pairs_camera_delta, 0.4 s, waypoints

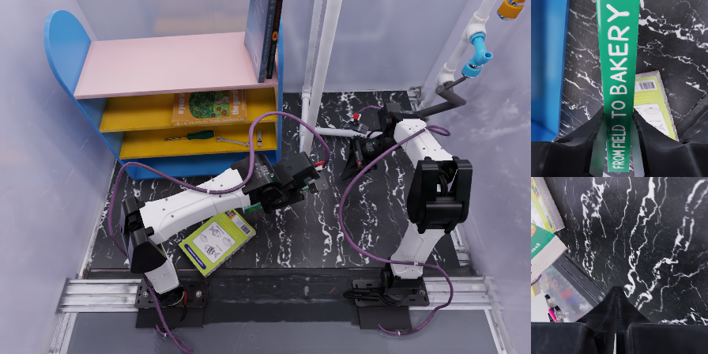R 234 -8 968, -66 35 67, 75 17 64, 0. L 13 51 837, 18 7 98, 33 93 -13, 22. Camera 963, -3 -51 -86

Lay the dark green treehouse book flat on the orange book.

R: position x=+0 y=+0 z=+0 rotation rx=+0.0 ry=+0.1 rz=+0.0 | L: position x=-88 y=-58 z=-78 rotation rx=+29.9 ry=+0.0 rz=+7.9 grip=-22
